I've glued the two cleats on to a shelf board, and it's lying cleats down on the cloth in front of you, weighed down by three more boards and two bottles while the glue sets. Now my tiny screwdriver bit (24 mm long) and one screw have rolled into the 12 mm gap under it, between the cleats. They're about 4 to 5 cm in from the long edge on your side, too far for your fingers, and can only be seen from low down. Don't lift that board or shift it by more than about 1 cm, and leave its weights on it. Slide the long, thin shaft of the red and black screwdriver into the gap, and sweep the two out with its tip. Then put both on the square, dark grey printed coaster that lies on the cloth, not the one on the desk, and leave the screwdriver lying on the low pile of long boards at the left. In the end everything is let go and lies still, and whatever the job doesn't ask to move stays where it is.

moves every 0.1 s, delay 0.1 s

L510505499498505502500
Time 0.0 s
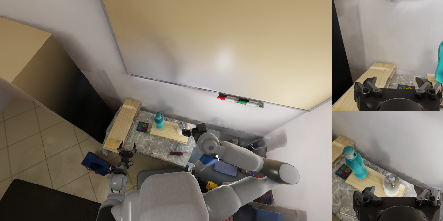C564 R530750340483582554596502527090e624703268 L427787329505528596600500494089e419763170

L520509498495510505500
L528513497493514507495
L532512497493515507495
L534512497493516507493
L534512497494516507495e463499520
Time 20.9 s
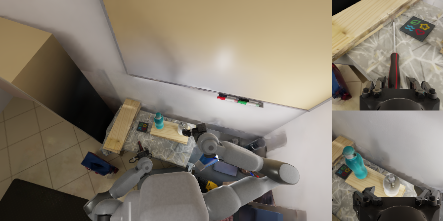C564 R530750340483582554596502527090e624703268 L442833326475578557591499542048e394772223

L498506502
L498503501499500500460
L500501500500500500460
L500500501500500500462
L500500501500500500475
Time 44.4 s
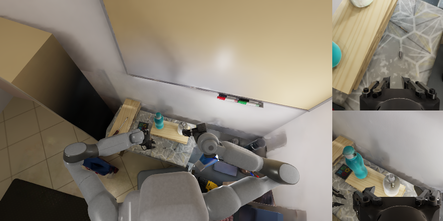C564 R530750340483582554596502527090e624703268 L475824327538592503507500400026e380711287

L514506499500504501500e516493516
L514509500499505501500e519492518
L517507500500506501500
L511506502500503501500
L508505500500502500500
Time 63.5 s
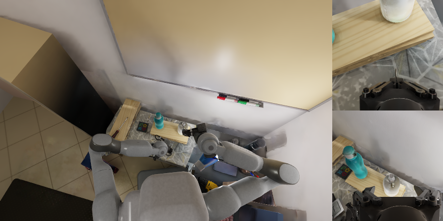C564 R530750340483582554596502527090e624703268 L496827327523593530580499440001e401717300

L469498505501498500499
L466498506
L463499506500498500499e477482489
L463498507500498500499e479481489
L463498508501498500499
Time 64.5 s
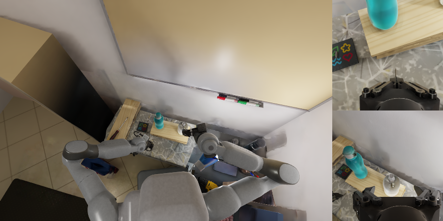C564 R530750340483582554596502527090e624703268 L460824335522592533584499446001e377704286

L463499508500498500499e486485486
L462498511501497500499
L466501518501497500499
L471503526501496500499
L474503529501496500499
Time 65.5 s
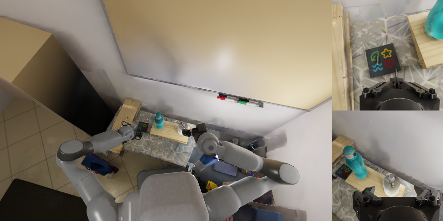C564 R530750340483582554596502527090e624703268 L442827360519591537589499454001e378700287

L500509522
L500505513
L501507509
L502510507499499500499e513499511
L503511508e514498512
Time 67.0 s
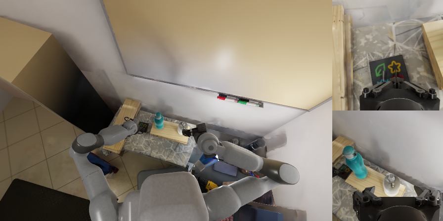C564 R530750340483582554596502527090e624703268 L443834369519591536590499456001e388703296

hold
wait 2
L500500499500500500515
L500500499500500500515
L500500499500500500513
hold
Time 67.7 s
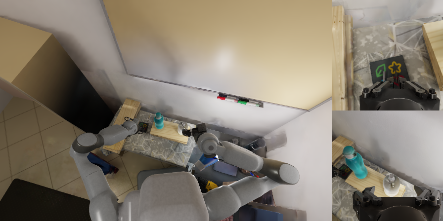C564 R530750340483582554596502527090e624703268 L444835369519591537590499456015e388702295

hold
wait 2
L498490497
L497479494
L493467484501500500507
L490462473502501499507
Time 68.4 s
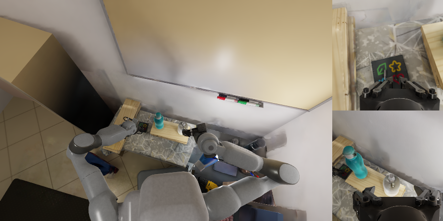C564 R530750340483582554596502527090e624703268 L441825365518591538590500456019e382697290

L488466462503501498514
L488470457504501497510
L492478462502501498511
L494483472502501498507
L500490487
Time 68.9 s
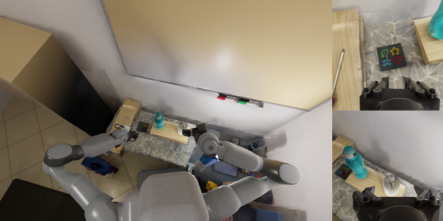C564 R530750340483582554596502527090e624703268 L435814350522588542589500455033e369689278

L500497494
L502498500
L500498501
hold
hold
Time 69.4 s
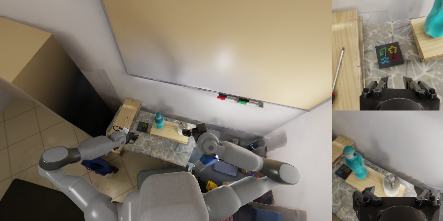C564 R530750340483582554596502527090e624703268 L435813348522588542589499455035e367689275

hold
hold
hold
hold
hold
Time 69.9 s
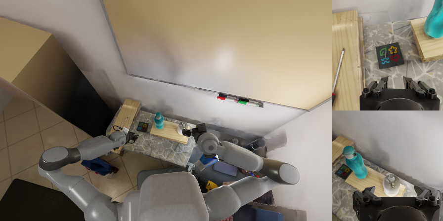C564 R530750340483582554596502527090e624703268 L435813348522588542589499455035e367688275

hold
hold
hold
hold
hold
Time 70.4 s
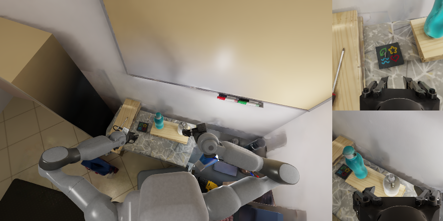C564 R530750340483582554596502527090e624703268 L435813348522588542589499455035e367688275

done
